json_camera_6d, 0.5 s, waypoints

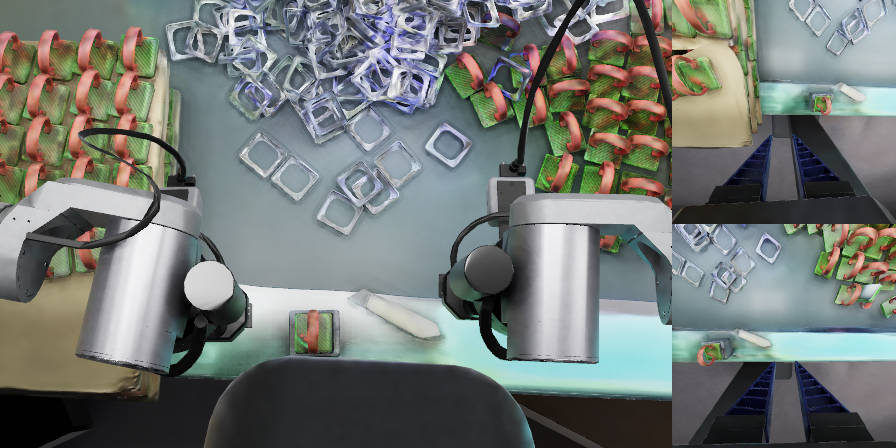R 162 77 977, 0 7 100, 100 2 0, 29. L -138 99 946, 0 17 99, 100 -1 0, 32. Camera 1127, 0 -17 -99
{"right": {"position": [0.162, 0.077, 0.977], "rotation": [0.023, -0.997, 0.069, 1.000, 0.023, -0.002], "gripper": 0.029}, "left": {"position": [-0.138, 0.099, 0.946], "rotation": [-0.007, -0.985, 0.170, 1.000, -0.007, 0.001], "gripper": 0.032}}

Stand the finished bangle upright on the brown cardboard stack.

{"right": {"position": [0.217, 0.069, 0.969], "rotation": [0.037, -0.998, 0.046, 0.999, 0.037, -0.004], "gripper": 0.030}, "left": {"position": [-0.062, 0.102, 0.965], "rotation": [-0.003, -0.985, 0.170, 1.000, -0.003, 0.000], "gripper": 0.031}}
